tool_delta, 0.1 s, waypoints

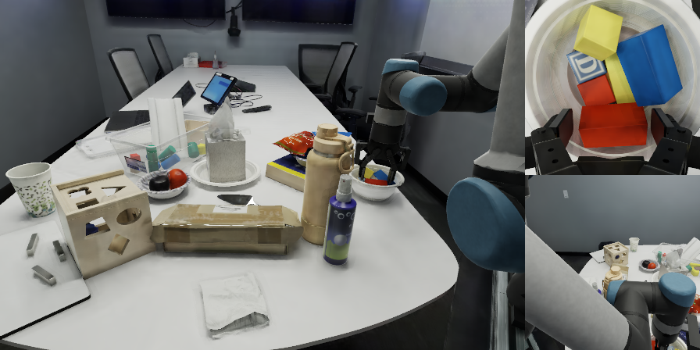R 322 369 783, -2 100 1, 98 2 -20, 64. Camera 437, 1 43 90, 100 -2 0

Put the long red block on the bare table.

R497501515500499500501
